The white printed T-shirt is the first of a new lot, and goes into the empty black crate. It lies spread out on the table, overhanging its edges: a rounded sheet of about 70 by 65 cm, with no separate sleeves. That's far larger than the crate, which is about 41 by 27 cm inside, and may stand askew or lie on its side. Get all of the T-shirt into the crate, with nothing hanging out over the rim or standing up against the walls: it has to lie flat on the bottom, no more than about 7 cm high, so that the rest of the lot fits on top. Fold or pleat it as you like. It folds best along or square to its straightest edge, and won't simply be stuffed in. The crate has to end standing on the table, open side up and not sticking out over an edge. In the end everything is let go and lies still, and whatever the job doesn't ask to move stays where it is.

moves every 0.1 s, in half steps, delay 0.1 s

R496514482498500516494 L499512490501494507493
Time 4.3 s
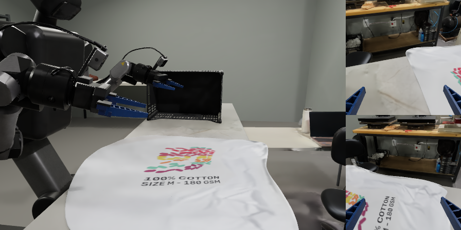C511 R487525387596526512513501401101e383550404 L511529540588528461460499408101e397543572

R493528465498502530493 L495524480505490514493
R494528453494502534489e496454398 L493524467507490516489
R492528455495500535492e490444392 L495524469507488516493
R489536455494500537489 L495524469504488516490
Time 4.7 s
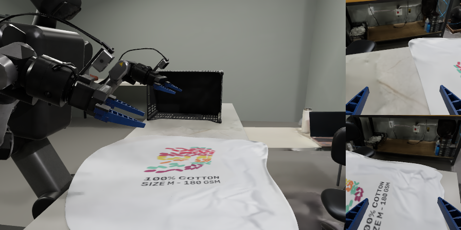C511 R485531379587547511511502401089e384543391 L510535537587540471469499405088e400544570

R491534456494502537492 L495524469504490516493
R494532459495500535489e505430419 L493528470507492516490e534490509
R494534459495500535493e497418417 L493528470507492516494e534484520
R489542457495502538490 L495532474507494516492
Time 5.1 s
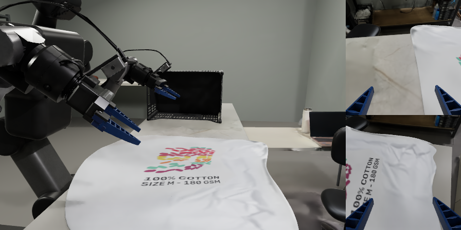C511 R484538371573568509510502401077e385530375 L509541532583552480477499403077e407544569

R489544460495502538493 L496532473504496516495
R493540465497502537490e521416449 L496536476504496516493e534482515
R492540463497502537493e525416457 L496538476504496516495e535476525
R491544462494502537491 L495542480507498516494
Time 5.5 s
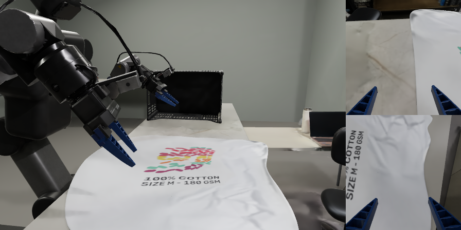C511 R482547363552585507508503400065e389515365 L508548527578561484481499402068e414542570

R493544465494504537494 L496544479505500517500
R495544469497504537491e551432487 L496544479504500516495e531480512
R493542467497504537493 L496544479504500516500e534470523
R493540467495502532491 L496540484505502514495
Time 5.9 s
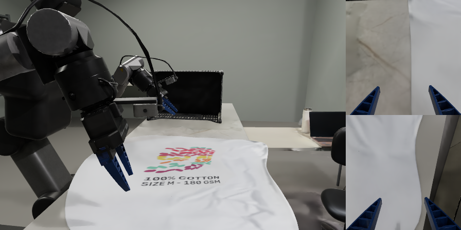C511 R480557357528596503504502400054e398503362 L507557523570570486481500402062e419538572

R498532475495502527494 L497534486504500513500
R498524477497502523500 L497528489501500510500e524476513
R499510487498500513500 L500516494
R499508490498502510494 L500512497501500504500
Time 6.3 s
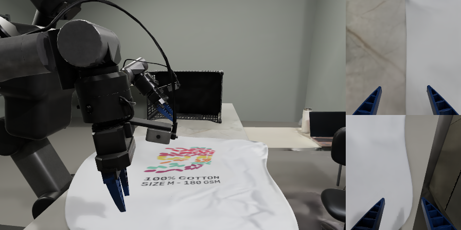C511 R479563353514599502503501400049e407497363 L506562521565575487481500402059e424535575

R499512490498502510494 L499514493500500506500e520474517
R499514490498500510500 L499514493500500506500e522466523
R501512496500500508500 L500512497
R499510496500500508500 L499510496503500503500
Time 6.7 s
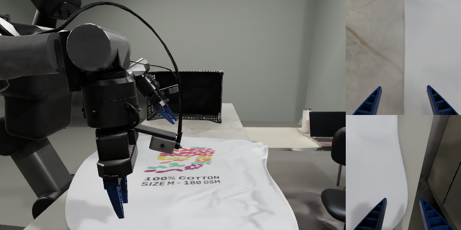C511 R479565351507600500502500400044e412495365 L506565519563577488481500402059e427530578

R499510496500500508500 L499510496e518476510
R499510496500500508500 L501510496501500504500e520472514
R500508497500500508500 L501510499
R501504499 L501504499
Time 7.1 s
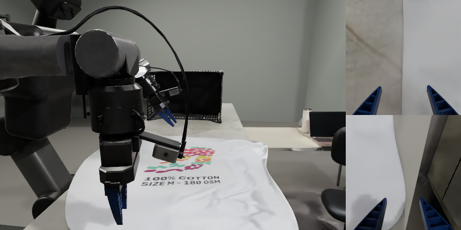C511 R478567349501600500502500400044e416494367 L506567519561579489481500402059e429527579

hold
hold
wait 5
R500520500 L500518500
R500536503 L499534501
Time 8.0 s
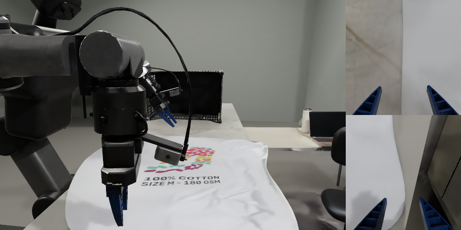C511 R479568350501600500502500400044e418494368 L506568519561578489481500402059e429528579

R496540501 L496540501499500504500
R496534499500500500495 L496532501
R497528497500500500495e499494499 L497526500
R497524500e501490499 L497524500
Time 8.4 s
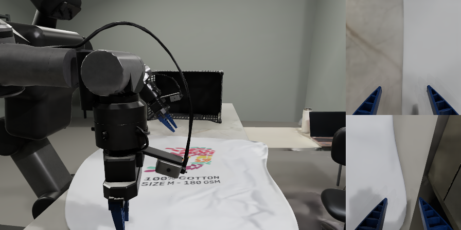C511 R479576351501600502502502400040e418496369 L506574519560579488481500402059e427529579

R496512490 L497520500e497498503
R499506493 L497512500e499496504
R500508497 L499510501
R500512500 L500510500
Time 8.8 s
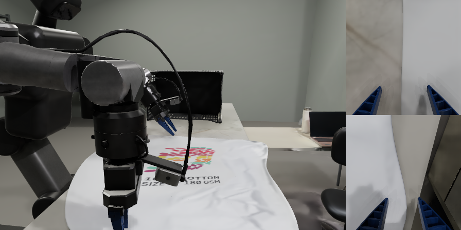C511 R478577350500600501502501400039e419495369 L506577519560579488481499402059e426529579

R497516500 L499514499
R497516497 L497516500
R497510497e501492499 L497510500
R499504499e500488497 L497504500
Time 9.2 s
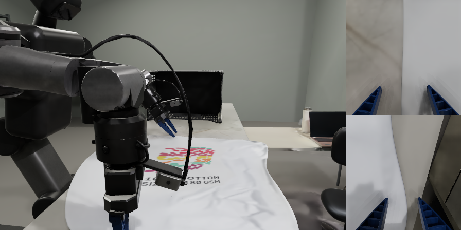C511 R479580351501600501502501400039e419496370 L506579519560579488481500402059e426530579

R497498494
R499498496
R499498496
hold
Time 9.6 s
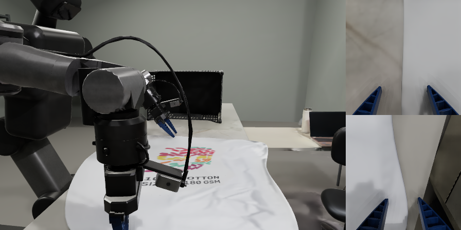C511 R478580350500600501503501400039e419495370 L506579519560579488481500402059e426530579

hold
hold
hold
hold
R500500500499500499462 L500500500500500500460
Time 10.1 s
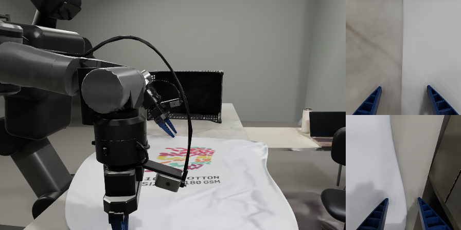C511 R478580350500600501502501400039e419495369 L506579519560579488481499402059e425530579

R500500500499500499462 L500500500500500500460
R497502500499500501475 L500500500500500500460
R499502499500500500492 L500500500500500500475
R500502500500500500492 L501500501501500499489
